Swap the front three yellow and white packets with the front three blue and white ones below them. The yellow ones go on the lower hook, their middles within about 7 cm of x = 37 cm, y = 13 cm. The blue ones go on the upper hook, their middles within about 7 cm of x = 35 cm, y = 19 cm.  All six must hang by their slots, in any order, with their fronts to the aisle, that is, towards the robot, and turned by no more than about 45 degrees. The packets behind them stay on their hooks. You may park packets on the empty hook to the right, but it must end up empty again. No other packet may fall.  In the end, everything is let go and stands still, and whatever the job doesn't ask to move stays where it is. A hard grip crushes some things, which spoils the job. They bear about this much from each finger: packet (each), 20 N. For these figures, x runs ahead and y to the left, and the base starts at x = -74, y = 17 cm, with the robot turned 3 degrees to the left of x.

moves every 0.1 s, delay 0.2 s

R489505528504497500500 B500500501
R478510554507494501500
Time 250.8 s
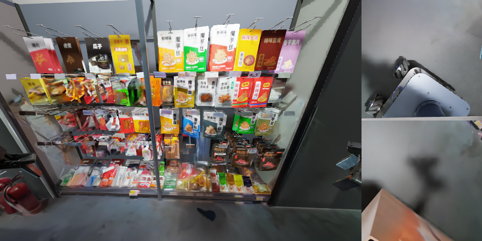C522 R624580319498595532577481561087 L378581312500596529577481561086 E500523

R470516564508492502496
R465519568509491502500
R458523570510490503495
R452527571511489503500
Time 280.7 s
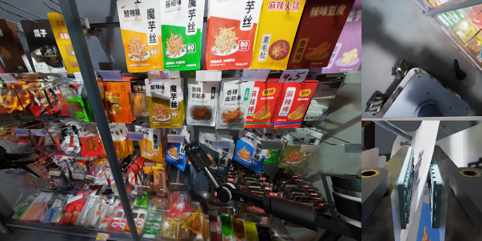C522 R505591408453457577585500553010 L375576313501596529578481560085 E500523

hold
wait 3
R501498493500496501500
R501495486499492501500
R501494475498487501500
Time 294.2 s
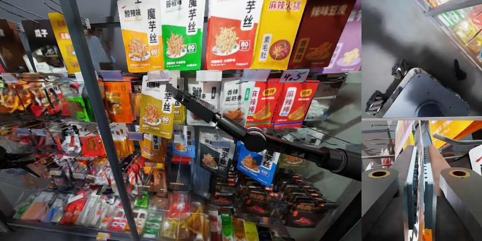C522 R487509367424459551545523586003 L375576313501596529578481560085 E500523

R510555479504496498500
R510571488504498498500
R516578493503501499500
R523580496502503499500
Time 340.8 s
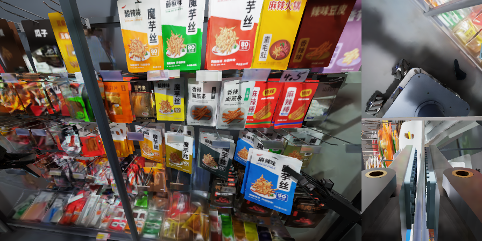C522 R606589340424459550548516586005 L375576313501596529578481560085 E500523

R420475506500491500500
R418470507500494500500
R419466508500496500500
R417460510499497500500
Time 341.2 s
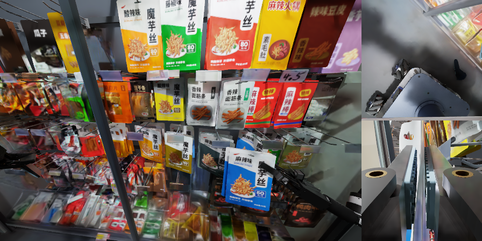C522 R576581341417459537533516593005 L375576313501596529578481560085 E500523

R415456512498498501500
R421453513
R425452512499498501500
R433450512
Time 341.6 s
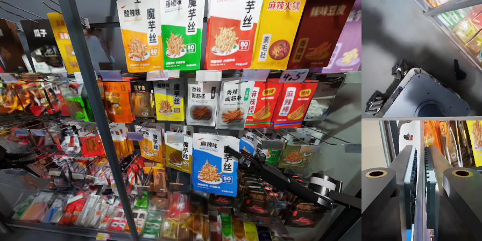C522 R540564346416459535530518594005 L375576313501596529578481560085 E500523

R439448511499499500500
R444446512
R446444511499499501500
R453451512
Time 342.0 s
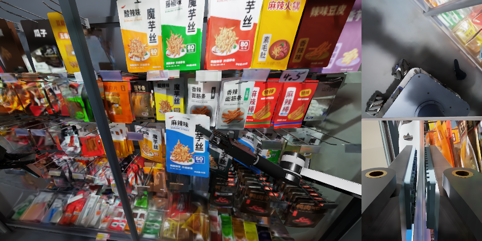C522 R515545352416459535529520594005 L375576313501596529578481560085 E500523

R459458513499499501500
R467472518498500501500
R472483521498500501500
R485488522
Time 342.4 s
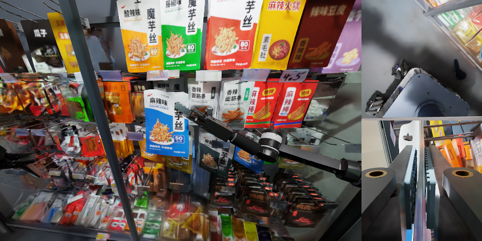C522 R495525358416459535528522593005 L375576313501596529578481560085 E500523

R496489522
R500487514
R500485505500501499500
R500481499501503499500
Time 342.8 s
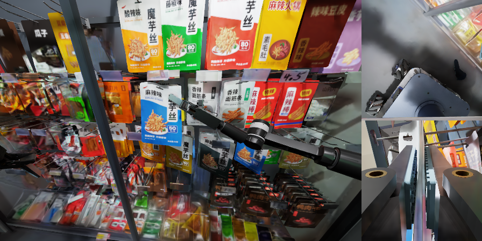C522 R489518369416459536528524593005 L375576313501596529578481560085 E500523

R499478497502505500500
R499486498
R500496499
hold
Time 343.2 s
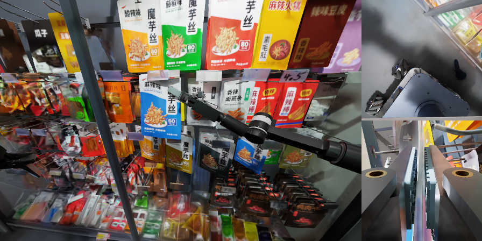C522 R488510369418459539532522592005 L375576313501596529578481560085 E500523

hold
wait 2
R500497504499501500500
R500494508499502500500
R500496508499502500500
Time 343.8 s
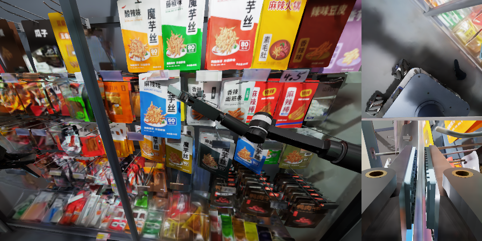C522 R488510369418459539533522592005 L375576313501596529578481560085 E500523

R500498509498501500500
R500500508
R501502507500501500500
R501504508
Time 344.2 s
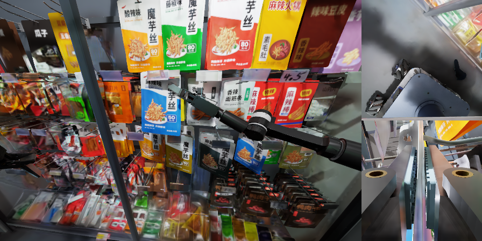C522 R488508373419460543535525590005 L375576313501596529578481560085 E500523

R500504508500502500500
R500505509504503499500
R501505510506502498500
R502506513508503496500
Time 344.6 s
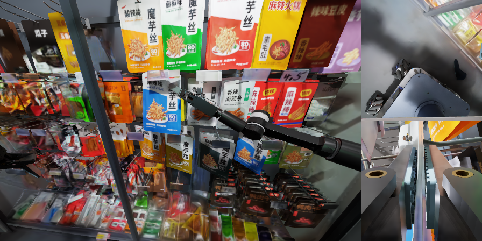C522 R489509376420460544537524590005 L375576313501596529578481560085 E500523

R502507515509505495500
R502505517509505496500
R502503519508505496500
R502503521507505496500
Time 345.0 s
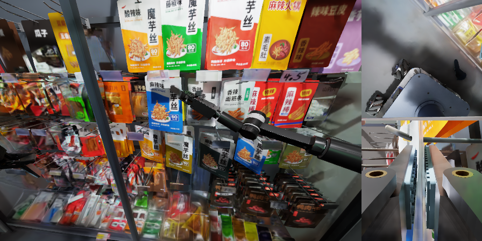C522 R490511381420459544543512590005 L375576313501596529578481560085 E500523

R502502522507504497500
R501501512504502498500
hold
hold
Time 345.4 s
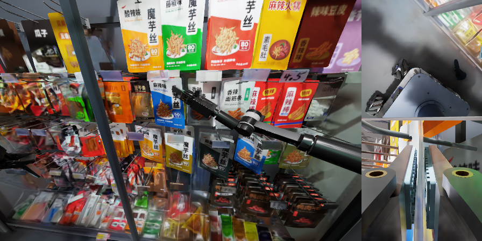C522 R491512391421458545550499587005 L375576313501596529578481560085 E500523

hold
hold
R500500500500500500524
R499500500500500500524
R500500500500500500517
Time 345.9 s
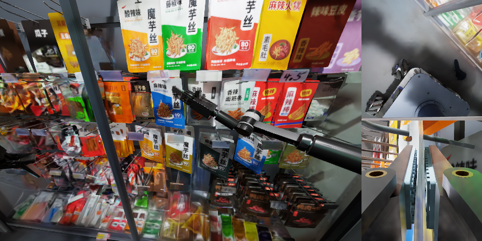C522 R491513392421458545550498587008 L375576313501596529578481560085 E500523

hold
hold
hold
hold
